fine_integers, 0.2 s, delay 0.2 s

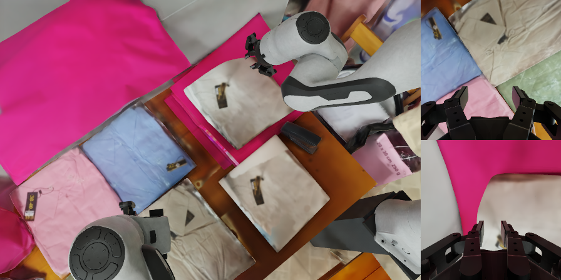R 652 -225 159, 42 0 -91, -91 0 -42, 26. L 421 323 246, 14 3 -99, -87 48 -11, 62. Camera 311 184 968, 24 -18 -95, -59 -81 0
65244,-22533,15883,-19743,19828,-4412,2578,42141,32286,24628,-15285,25826,-667,6246

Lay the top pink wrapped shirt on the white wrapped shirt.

55689,-27786,19288,-20496,20491,-3237,3296,50024,34190,19077,-9146,27213,-702,3776
